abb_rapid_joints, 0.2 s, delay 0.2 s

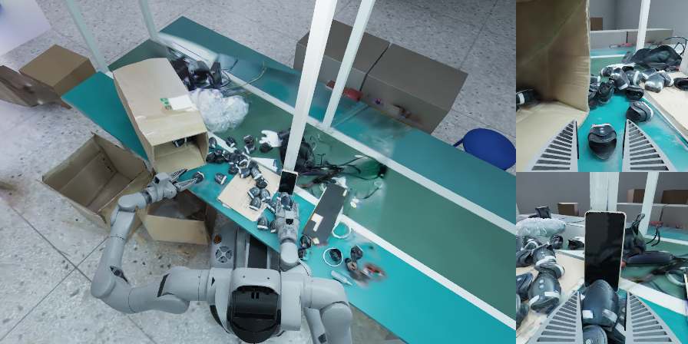R joints -120 -15 -23 -148 10 -39 -33, 460 -123 61, 92 -1 -38, 0 -100 1, 63. L joints 105 63 -14 -92 -47 9 -44, 567 356 83, 72 -58 -39, -64 -77 -3, 66. Camera -160 -4 1347, 52 2 -85, 6 -100 2
T_ROB_R: MoveAbsJ [-120.3,-15.0,-23.3,-148.1,9.6,-39.4,-32.8], vmax, fine, tool0;
T_ROB_R: g_MoveTo 62.5;
T_ROB_L: MoveAbsJ [104.6,62.9,-14.0,-91.9,-46.8,8.5,-44.4], vmax, fine, tool0;
T_ROB_L: g_MoveTo 66.4;

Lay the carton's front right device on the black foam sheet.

T_ROB_R: MoveAbsJ [-120.0,-14.8,-23.4,-147.1,9.8,-38.2,-32.7], vmax, fine, tool0;
T_ROB_R: g_MoveTo 55.9;
T_ROB_L: g_MoveTo 67.9;
